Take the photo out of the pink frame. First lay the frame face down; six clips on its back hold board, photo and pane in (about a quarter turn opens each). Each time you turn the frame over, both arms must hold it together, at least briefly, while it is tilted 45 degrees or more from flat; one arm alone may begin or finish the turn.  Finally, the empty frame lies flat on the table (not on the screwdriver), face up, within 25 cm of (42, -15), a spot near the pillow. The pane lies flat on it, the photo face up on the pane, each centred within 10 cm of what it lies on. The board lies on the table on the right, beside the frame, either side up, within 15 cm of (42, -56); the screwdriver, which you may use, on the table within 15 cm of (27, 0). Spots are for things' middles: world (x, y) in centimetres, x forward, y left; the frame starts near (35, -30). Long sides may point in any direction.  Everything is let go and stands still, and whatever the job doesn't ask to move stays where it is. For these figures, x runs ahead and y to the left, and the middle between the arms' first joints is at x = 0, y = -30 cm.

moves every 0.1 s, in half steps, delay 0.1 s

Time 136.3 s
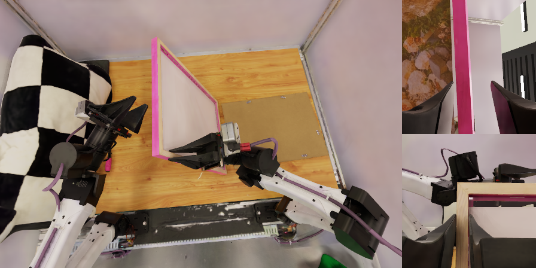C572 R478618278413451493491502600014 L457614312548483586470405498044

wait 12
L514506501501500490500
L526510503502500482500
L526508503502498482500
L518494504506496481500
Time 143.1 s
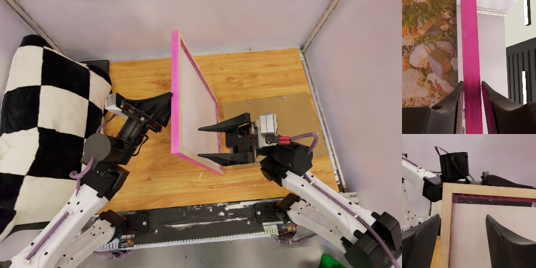C572 R497614287409458499502495600056 L480610314552483584471404498021

R519620584465516454508 L513456528508490505490
R520618580466516456506 L507456531508490503490
R524616583466516456508 L499456544508488503490
R528612581466516456508 L492456555508488501490
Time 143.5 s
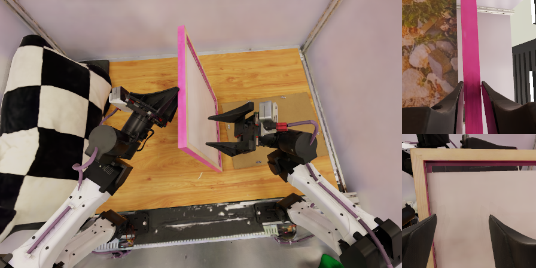C572 R502624297405472509510499600066 L483609318552485584475403498021

R528604577468516460506 L486456561508488501490
R530598580470516461508 L478458572508488499490
R530598582472518461508 L472458577508488497490
R530596580472518463506 L474458576508490497490
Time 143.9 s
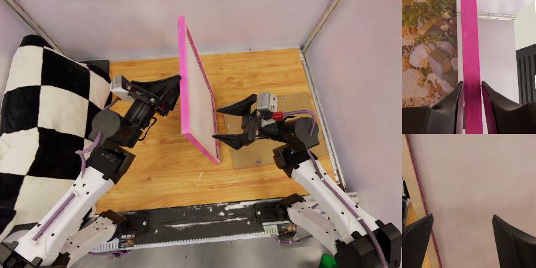C572 R507632306403486519519502598078 L482608327549487586478402498021

R534602580470518463508 L476458578509490495490
R536600574470518463508 L476460572509492495490
R535596568472516465506 L479460566509492495490
R527584551473512471500 L481460548509492495490
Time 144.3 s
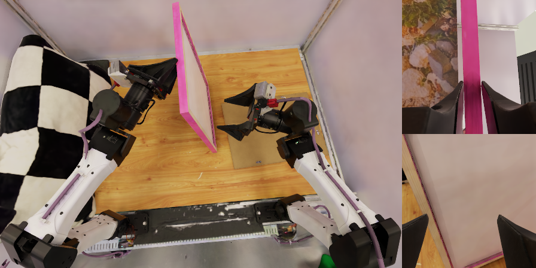C572 R512640317404500528528503596086 L480608339547488587479402498021

R517568530476508479500 L483464543509494495490
R510556517477506486500 L486468539506494497490
R509544513479506490500 L486472541506494497490
R507538513481506492500 L486474537504494496490
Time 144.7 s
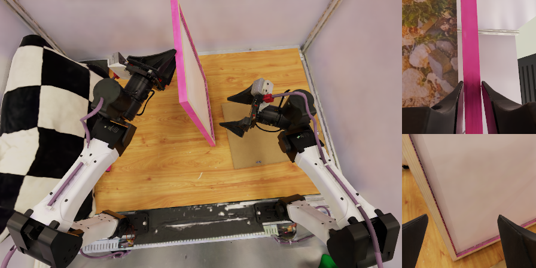C572 R514644319405506529529503596086 L479608344546488588480402498021

R507536513481506492500 L489480529504494496490
R507534513481506492500 L491484525502494496490
R507532513481504494500 L494488523500494496490
R505526509485504494500 L494494523500494496490
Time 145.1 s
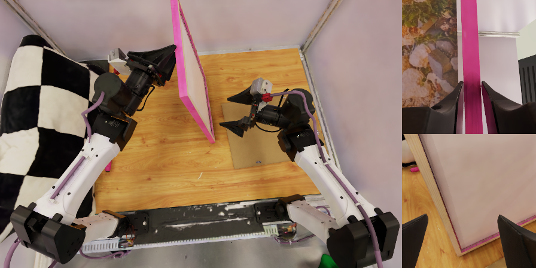C572 R514646320405509531531506595086 L479608346546488588480402497021

R504518500488502497500 L495498526498494496490
R500510496492500497500 L494498523498494496490
R498500496 L494498523498494496490
R498496498 L494498519498494498490
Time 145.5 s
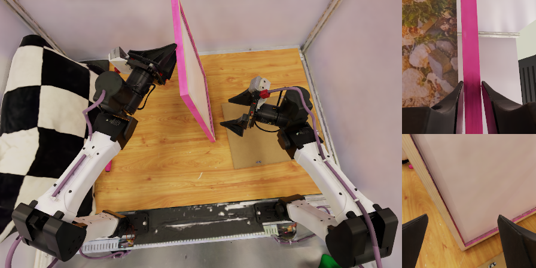C572 R515649321406513531533511594086 L479608347546488588480402497021

R498496498 L492498519498494498490
L492498519498494498490
L492498519498494498490
L492498517498494498490
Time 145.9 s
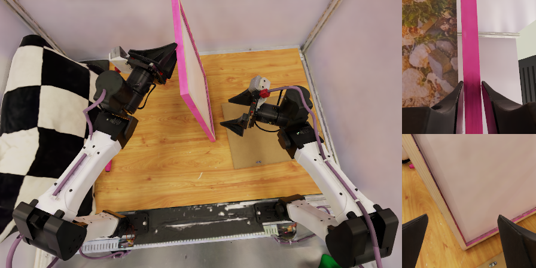C572 R515649321406513531533511594086 L480608348546488588480402497021

L491498511498496498490
L491498507
L491498505
L494498503
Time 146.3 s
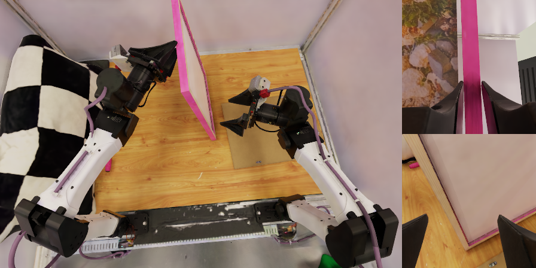C572 R515649321406513531533511594086 L479608349545488588479402498021

L496500502
hold
hold
hold
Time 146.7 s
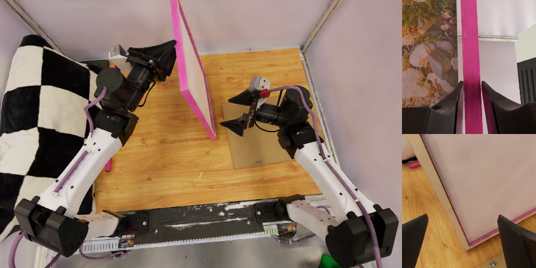C572 R515649321406513531533511594086 L479608350544488589479402498021

R496498496502502500500 L528494503499498508490
R493498491502504498500 L556488506498498516490
R495498491 L558488506498500516490
R495500491 L576490502500502520490
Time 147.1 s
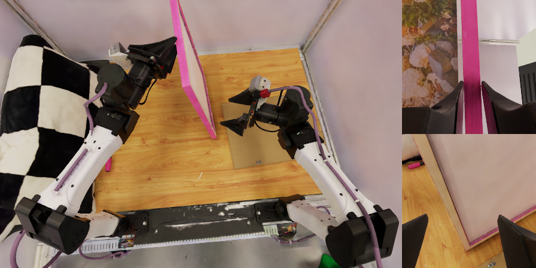C572 R515648321406513532534509594086 L482606352542492590483402499021

R497506494 L587490497500504522490
R496512496 L573492498500504518490
R497512494 L579492496500504522490
R497512494 L581492496500506522490
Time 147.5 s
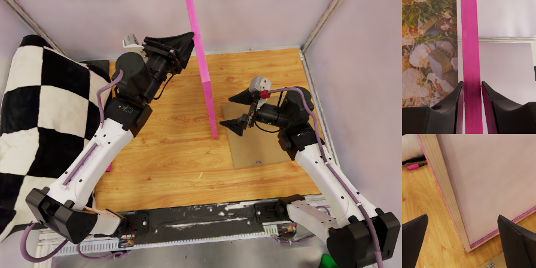C572 R514647321406512533534508594086 L492605353542496590492400500021

R499512494 L583492497498506522490
R500512496 L581496492500506520490
R500510496 L570498489500506518490
R500506498 L565498491500506516490
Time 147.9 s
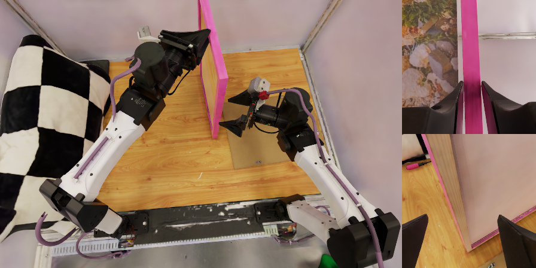C572 R514648320407513534535509593086 L502605355542502591501400502021

L565496493500506516490
L567498493500506518490
L551498489501506514490
L536498486501506508490
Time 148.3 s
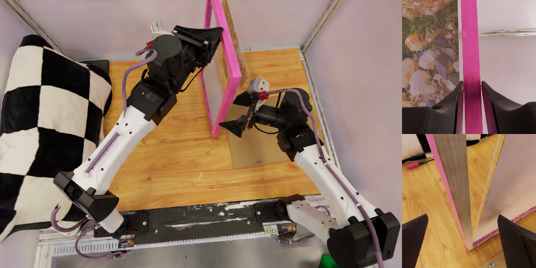C572 R514649320407514534535509593086 L509605357543506590509400503021

R510500501500500504500 L520498484502506504490
R522502502499500510500 L516496486
R538504506498506520500 L516496486
R549500511497512530500 L516496486
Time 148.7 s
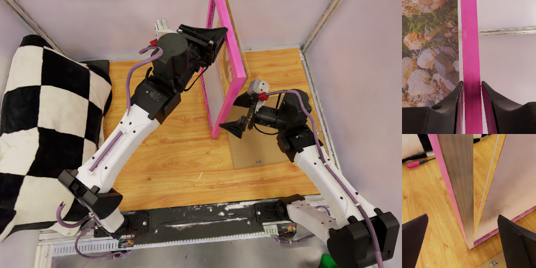C572 R516651320407513534536512593086 L510605356543507590510401503021

R553490514496518536495 L516496486
R547476515500520540495 L513496487
R536468518500526536488 L509494491
R528464521501532532492 L507494493
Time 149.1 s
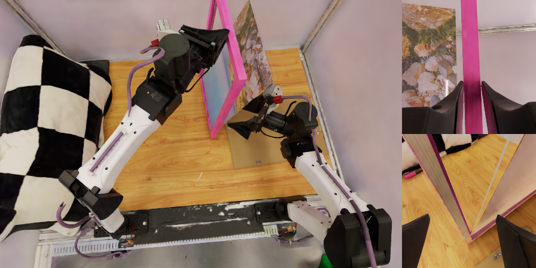C572 R524655321410502544543523587080 L511605355543507590512401502021

R523466527499540528487 L505494494
R523466529499544526492 L505492494
R521468534500548522474 L503492494
R520472538498550518479 L502492496
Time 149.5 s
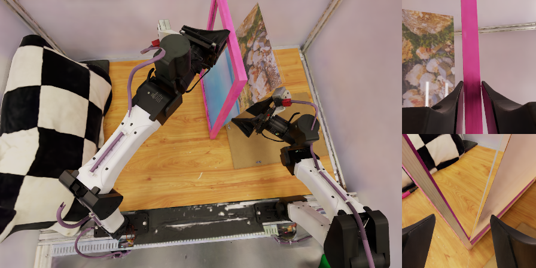C572 R527655324420496560556531577062 L511605355544507590512401502021

R517474534501540514485 L502492496
R519480532499542512488 L502494496
R519488530495548510489 L500492496
R517490526491554509484 L500494496
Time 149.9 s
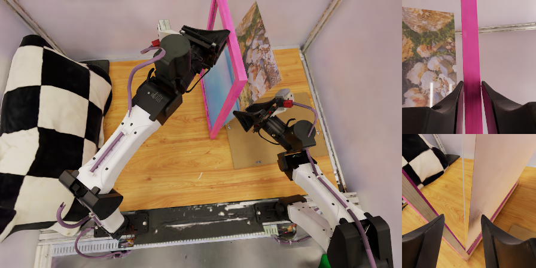C572 R528654327432494573568534565037 L511605355544508590512401502021

R518492524491560509491 L500494496
R525496527489564509487 L500494496
R531502529487568509493 L500494496
R535504530487570507489 L500494496
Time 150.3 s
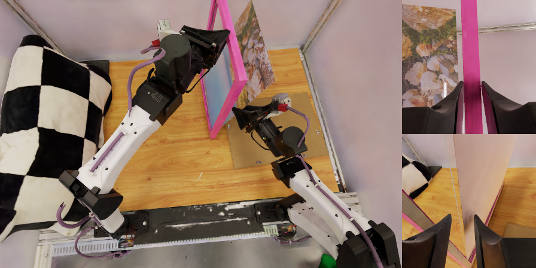C572 R526653328451497587580537547023 L511605355544508590512401502021

R537500528489572507493 L500494496
R541492526493564507485 L500494498
R541486528495556508490 L500494498
R535480528499540508488 L500494498
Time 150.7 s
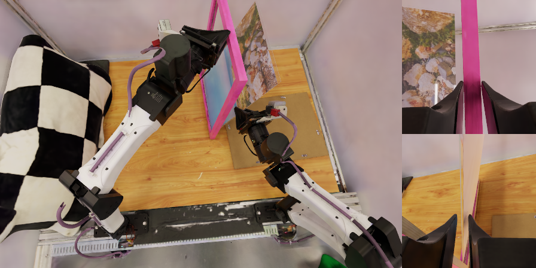C572 R530657329476503597590537521005 L512605355544508590512401502021

R522474522501526508495 L500494498
R514474520503516506500 L500494498
R512478517504512504500 L500496498
R512478517504512502500 L500496498
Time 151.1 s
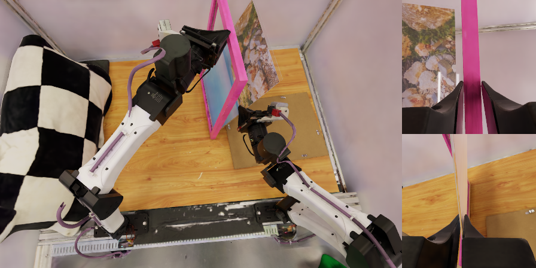C572 R531656329482503598591540516003 L512605355544508589512401503021

R512478517504512502500 L500494498
R510478517504510502498 L500496498
R511480513504510502498 L500496498
R511486509504508502498
